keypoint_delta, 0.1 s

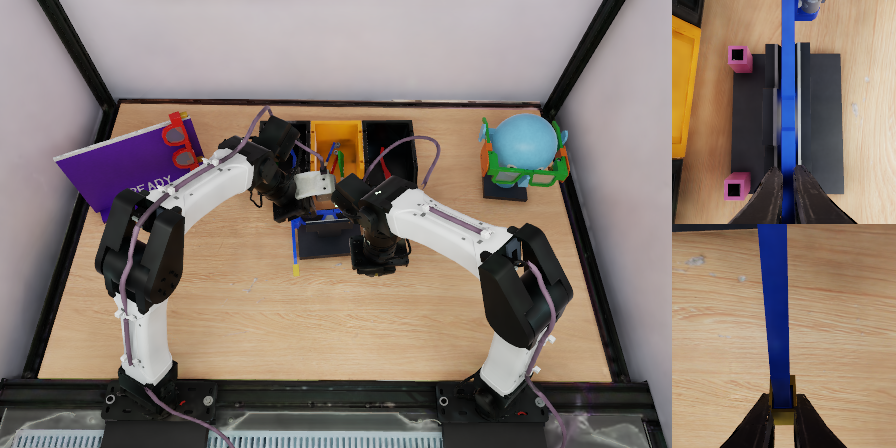R 87 873 397, 1 100 -2, 100 -1 9, 11. L -41 855 521, 51 86 5, 10 0 -99, 7. Camera 964, 1 87 50, 100 -1 0

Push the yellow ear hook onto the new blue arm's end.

R499499502509499500487500498 L495520496483508492484510481
